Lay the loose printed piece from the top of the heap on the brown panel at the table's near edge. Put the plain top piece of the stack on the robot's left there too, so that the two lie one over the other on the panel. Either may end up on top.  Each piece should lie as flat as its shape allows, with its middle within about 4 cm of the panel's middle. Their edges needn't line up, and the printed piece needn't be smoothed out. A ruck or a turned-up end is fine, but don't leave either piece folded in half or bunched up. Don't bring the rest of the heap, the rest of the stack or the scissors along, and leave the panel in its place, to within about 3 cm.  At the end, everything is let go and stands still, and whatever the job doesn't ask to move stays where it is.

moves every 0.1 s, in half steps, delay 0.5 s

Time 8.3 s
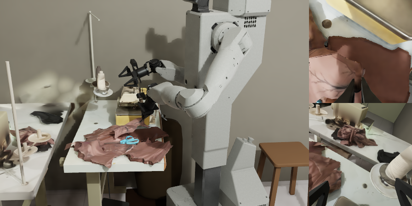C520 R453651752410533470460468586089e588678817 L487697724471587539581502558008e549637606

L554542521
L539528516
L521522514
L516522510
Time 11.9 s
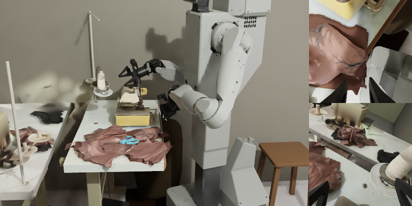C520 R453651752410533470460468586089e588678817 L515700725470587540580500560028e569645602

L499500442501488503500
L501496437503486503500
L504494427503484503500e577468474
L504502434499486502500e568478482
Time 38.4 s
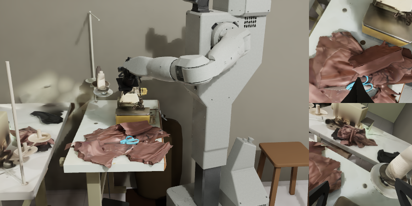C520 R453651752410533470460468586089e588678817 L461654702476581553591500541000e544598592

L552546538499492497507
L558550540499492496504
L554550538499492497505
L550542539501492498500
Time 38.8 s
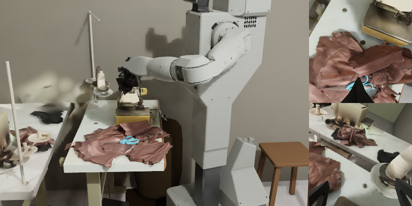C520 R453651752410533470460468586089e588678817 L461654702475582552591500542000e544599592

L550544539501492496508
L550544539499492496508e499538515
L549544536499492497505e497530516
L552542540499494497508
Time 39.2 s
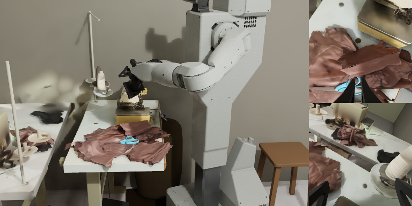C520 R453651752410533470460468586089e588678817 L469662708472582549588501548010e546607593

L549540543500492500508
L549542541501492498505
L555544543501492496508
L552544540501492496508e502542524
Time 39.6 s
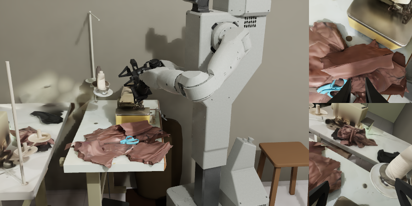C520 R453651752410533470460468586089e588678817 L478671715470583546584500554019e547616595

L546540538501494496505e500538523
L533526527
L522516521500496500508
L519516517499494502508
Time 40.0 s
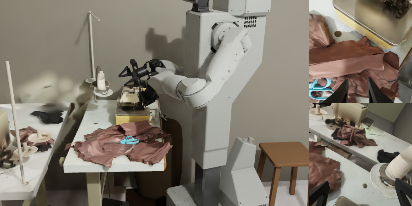C520 R453651752410533470460468586089e588678817 L486679721467584543580501560028e548624599

L522518521500496500505
L524516521
L518514515501498498500
L511510510
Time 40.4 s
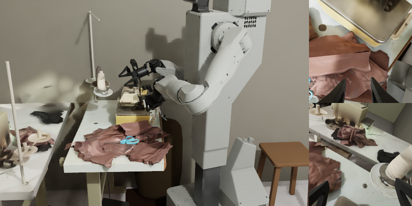C520 R453651752410533470460468586089e588678817 L494687727467585541578500563035e548631602

L511510510500496500500
L511510510
L515512512
L514508509
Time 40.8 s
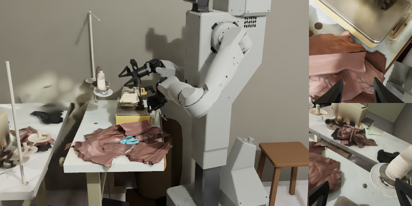C520 R453651752410533470460468586089e588678817 L497689729465585540576501565041e549635605

L506504506
L503500503
hold
hold
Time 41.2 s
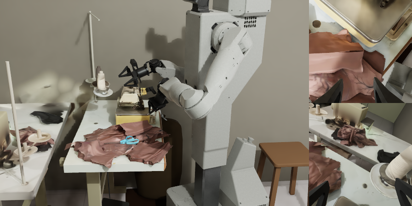C520 R453651752410533470460468586089e588678817 L498691731464585539575501567041e550638606

hold
L487526512
L476550525
L479544522
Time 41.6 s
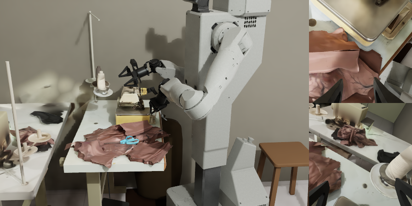C520 R453651752410533470460468586089e588678817 L500692731465585539575500566041e550639607

L484538522e499530527
L483536524e503530527
L483540517
L491536514
L494528511
L494518506
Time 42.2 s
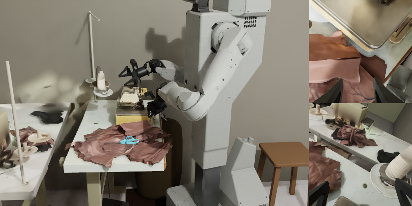C520 R453651752410533470460468586089e588678817 L496699735464585539575501566041e548642611

L495518502e512518508
L497518503e516520508
L503522503
L501514503
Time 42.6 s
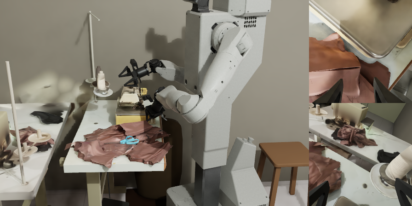C520 R453651752410533470460468586089e588678817 L494706738465585539575500567041e548646614

L497504501500500500460
L497498501500500500460
L498498499500500500473
L498498499500500500491
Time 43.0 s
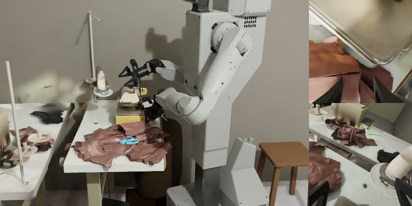C520 R453651752410533470460468586089e588678817 L493709739464584540574500567041e549648616

L498500499500500500491
L500500500500500500491
L500490500
L500480500
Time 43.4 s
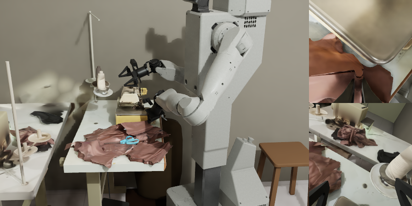C520 R453651752410533470460468586089e588678817 L493711739465585540575500567009e549649616

L498484499
L496490499
L497498497
hold
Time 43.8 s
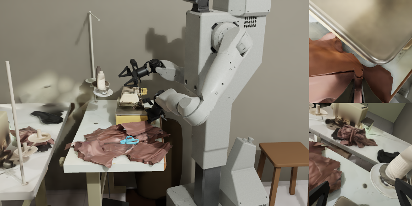C520 R453651752410533470460468586089e588678817 L493711739465585539575500567009e549649616

hold
hold
hold
hold
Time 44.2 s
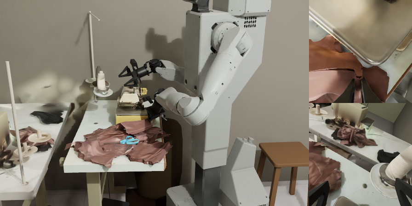C520 R453651752410533470460468586089e588678817 L494708740465585540575499566009e549648616

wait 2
L519504488497508497491
L537508473495516496491
L545510463493518495491
L544514460491516497491
L540516470492516497491e521492476
L544520477495516496491e524500481
L533518486498508495491
L532520488496506494491
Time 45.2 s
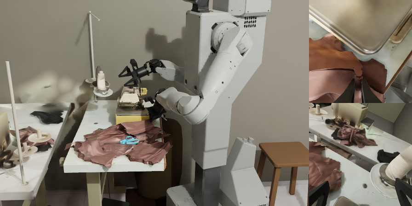C520 R453651752410533470460468586089e588678817 L497709737469586541579500561009e549646614

L536520489496508494491
L538522488496510494491
L529518489498506495491e523512495
L529518491498506495491e527516497
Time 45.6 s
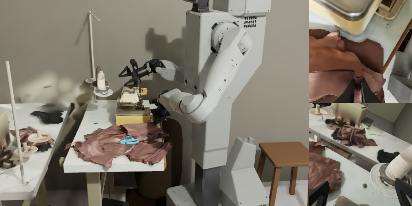C520 R453651752410533470460468586089e588678817 L503710732473588540585502553009e552643609

L533522490496504494491
L534522489496506492491
L536524487494506492491
L536524487494506492491e521508495
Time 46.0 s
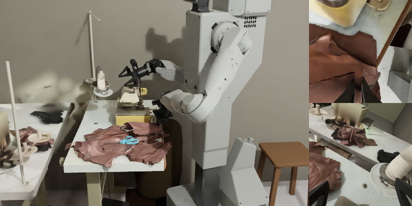C520 R453651752410533470460468586089e588678817 L507711731476588540587502549009e553642608

L539528486494506492491e525512496
L537528485495504490491
L533526486495502490491
L530526487495500490491
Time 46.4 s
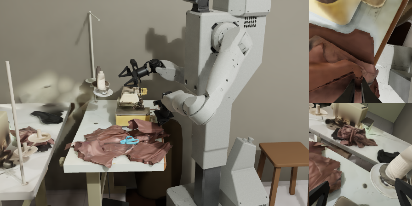C520 R453651752410533470460468586089e588678817 L508712731476588540589503546009e555644608

L530524487495500490491
L530524487495502490491
L530524487495502490491
L527522488497502490491
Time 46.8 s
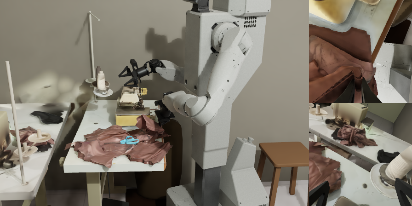C520 R453651752410533470460468586089e588678817 L510712731476588540590504544009e556645607

L526522488496502492491
L526522488496500492492
L524522487496500492491
L523522489494500492492
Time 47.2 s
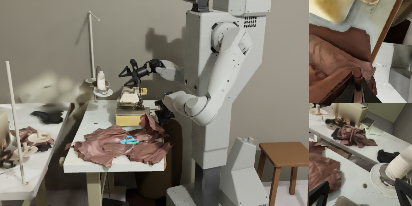C520 R453651752410533470460468586089e588678817 L510712731477588540590504544009e557645607

L524522487494500492492
L523522489494502492492
L523522489496502492492
L523522489496502492492
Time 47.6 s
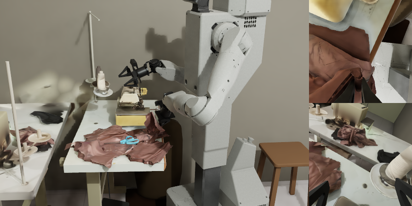C520 R453651752410533470460468586089e588678817 L510712731477588541590503544009e557645607

L521522488496500492492
L521522488496500492492
L523522489496500492492
L523522489496500492492
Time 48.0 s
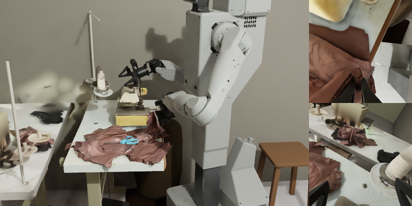C520 R453651752410533470460468586089e588678817 L510712730477588541590503544009e557645607

L521516488496504492492
L521510488498506493492
L520504490499508496492
L518500491501508496492e514498490
L512494496503508499492e515502493
L504488501504504501492
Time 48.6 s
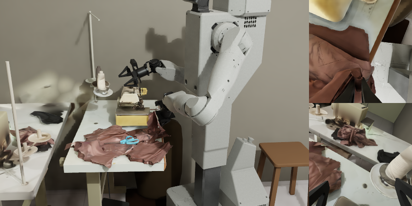C520 R453651752410533470460468586089e588678817 L511712730477588541590503544009e557644607

L499482504506506502492
L494480504505506504492
L490478503504506506492e505496493
L489474507506506506492e508500494
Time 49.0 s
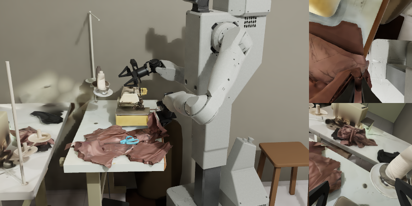C520 R453651752410533470460468586089e588678817 L513712729482589542592500539009e557643605

L493476508507506505492
L495478507507508505492
L494484506505506504492
L488486504502502505492e506504500
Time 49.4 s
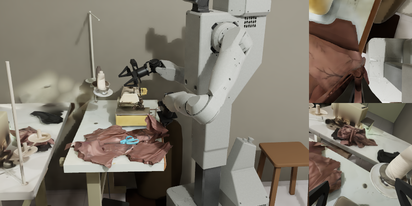C520 R453651752410533470460468586089e588678817 L515711728485589543594499535009e558642604

L490490505e510510501
L495494507
L498496506
L496494505
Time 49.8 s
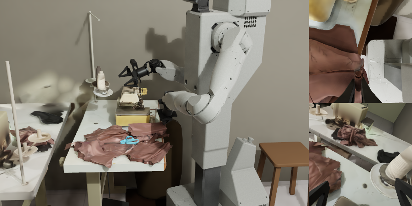C520 R453651752410533470460468586089e588678817 L515709729487587547595498531009e559641603

L496496505
L499496504
L497496503
hold
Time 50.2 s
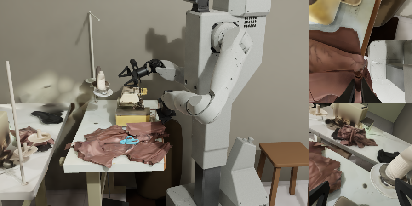C520 R453651752410533470460468586089e588678817 L514707729485587547595500531009e559641603

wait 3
L501504498500506500492
L503510497500514500492
L502508494498520499492
L493504489496520501492e487490500
L492498493497522503492e493496502
L498502495497522501492
L511506493497524497492
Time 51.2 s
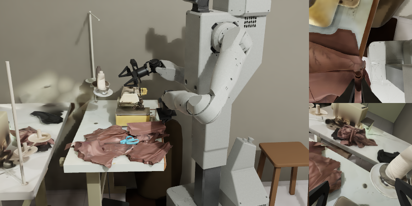C520 R453651752410533470460468586089e588678817 L515707729487586548596499527009e559641603

L498500493496524501492e489494502
L487492493496524505492e496502505
L496500494497522501492
L517508493498524495492
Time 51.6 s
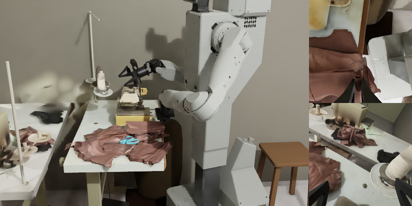C520 R453651752410533470460468586089e588678817 L515708728493587548599501512009e555638602

L502502494498524499492e492500504
L487492493497522503492e500508506
L493498495499520504492
L513506494496524499492
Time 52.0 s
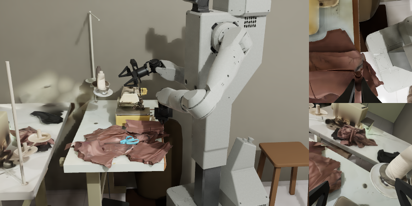C520 R453651752410533470460468586089e588678817 L515708727501588547600502495008e553635602

L506504494496526499492e497508509
L489494496499514502492e504514508
L490498503
L517508500
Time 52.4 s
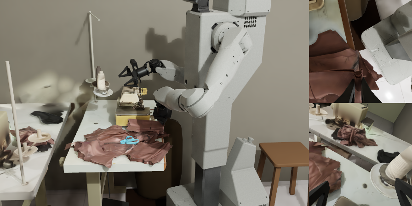C520 R453651752410533470460468586089e588678817 L515707725509589544598501478008e550635603

L508504501
hold
hold
hold
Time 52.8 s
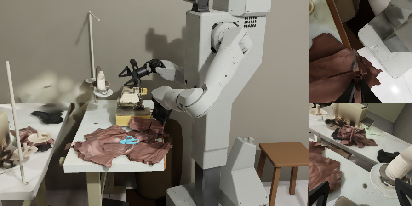C520 R453651752410533470460468586089e588678817 L515707724513590542594502466008e549635604

hold
L503488499497496501492
L504478499497492501492
L507470498497488501492e533526497
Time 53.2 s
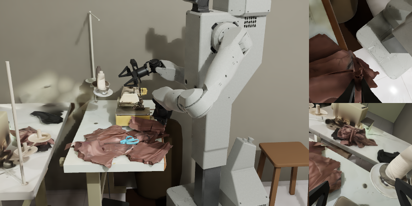C520 R453651752410533470460468586089e588678817 L516708725515590542594501466008e550635604

L501468496497488501492e541532498
L508478496497486501492
L520484498497488497492
L511482498498486499492
L501484498497484501492e534526501
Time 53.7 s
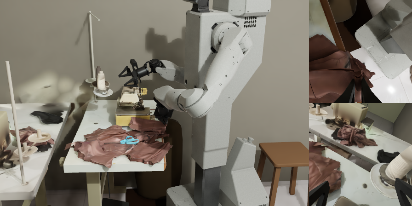C520 R453651752410533470460468586089e588678817 L517705725514590541595500468008e551636604

L499490496497480503492e541532504
L513502500498478499492
L523508500499480496492
L510502497501478498492
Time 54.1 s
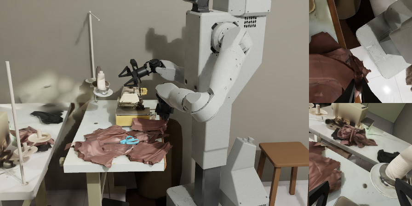C520 R453651752410533470460468586089e588678817 L519701724511591540597499477008e556640604

L502502494499478502492
L505506493498478499492
L501504490496476501492e399382468
L486500486494470504492e411396475
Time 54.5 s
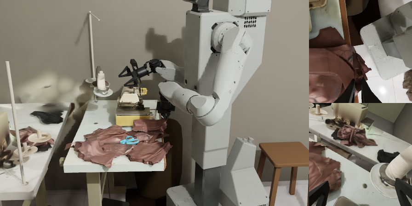C520 R453651752410533470460468586089e588678817 L519699724504592539599500490008e561644604

L486502485492466504492e432416482
L495508483493466502492e453440488
L495504485493476502492e475466493
L497502490496490501492
